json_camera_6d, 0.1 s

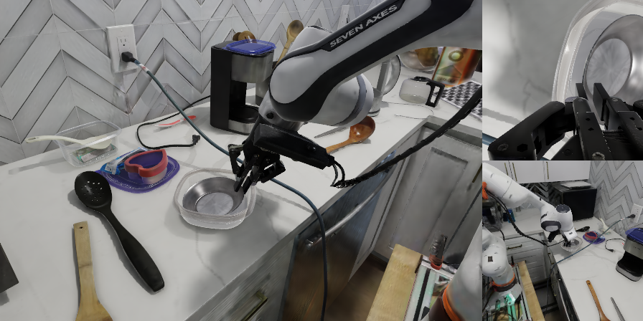R 1 56 689, -42 79 44, -90 -30 -32, 14. Camera 468, 6 -85 -53
{"arm": {"position": [0.001, 0.056, 0.689], "rotation": [0.121, 0.533, -0.837, -0.899, -0.299, -0.320], "gripper": 0.014}}

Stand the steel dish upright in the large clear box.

{"arm": {"position": [0.002, 0.052, 0.687], "rotation": [0.113, 0.538, -0.835, -0.899, -0.303, -0.317], "gripper": 0.014}}
